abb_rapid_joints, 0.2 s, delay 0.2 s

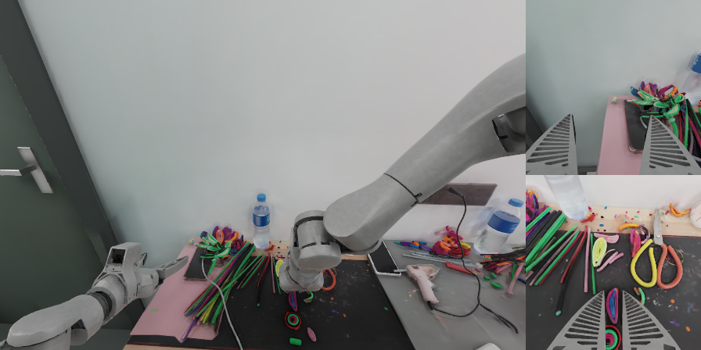R joints 66 -24 -141 -134 163 24 -50, 438 -66 43, 37 0 -93, 0 -100 0, 25. L joints 82 11 -22 -145 -16 53 -13, 500 320 96, 88 -8 -47, -9 -100 0, 119. Base. Camera 42 27 615, 89 0 -46, 0 -100 0
T_ROB_R: MoveAbsJ [65.5,-24.1,-140.6,-133.5,162.8,23.7,-50.1], vmax, fine, tool0;
T_ROB_R: g_MoveTo 25.3;
T_ROB_L: MoveAbsJ [82.0,11.2,-21.9,-144.7,-15.9,53.0,-13.0], vmax, fine, tool0;
T_ROB_L: g_MoveTo 118.5;
Set_base [0.0,0.0,0.0];

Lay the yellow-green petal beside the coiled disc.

T_ROB_R: MoveAbsJ [66.9,-24.9,-140.1,-134.5,163.4,23.1,-50.6], vmax, fine, tool0;
T_ROB_R: g_MoveTo 26.0;
